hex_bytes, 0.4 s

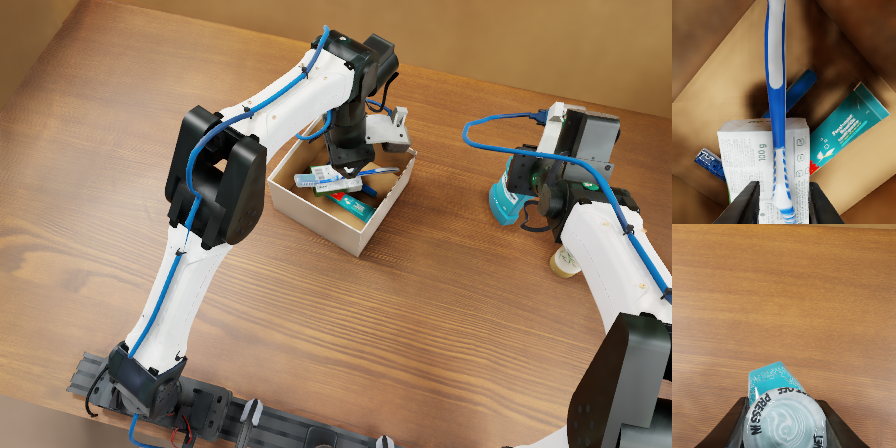R 310 665 422, 12 71 69, 98 0 -18, 32. L 26 743 459, 7 100 -4, 21 -6 -98, 26. Camera 823, 0 90 43, 100 -1 0

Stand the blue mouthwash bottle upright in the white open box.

A8C63D6A289487B66AD484DB8114AF867A7F3DFBC4
